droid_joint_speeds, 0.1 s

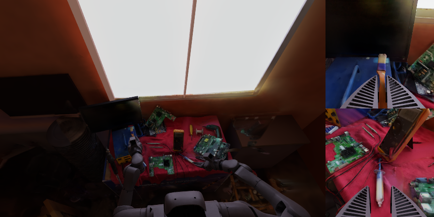R joints -80 -70 -2 -120 41 -24 22, 411 -188 72, 44 55 -71, 78 -62 0, 42. L joints 61 18 5 -129 -40 48 44, 587 289 181, 84 22 -49, 26 -97 0, 15. Camera -58 60 1324, 63 -1 -78, -6 -100 -3

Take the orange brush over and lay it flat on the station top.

[0.22, 0.11, -0.26, 0.08, -0.14, 0.01, 0.00, 0.63, 0.04, 0.01, 0.01, 0.02, 0.03, -0.06, -0.02, 1.00]
